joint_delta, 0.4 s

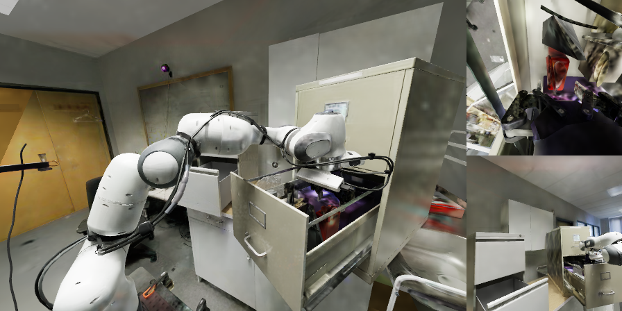R joints -33 25 -15 -76 11 114 -22, 548 -506 306, 22 -11 -97, 45 89 0, 76. Camera -84 -493 639, 81 53 -24, 54 -84 -5

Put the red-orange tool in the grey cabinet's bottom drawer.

R504485503439503557494501
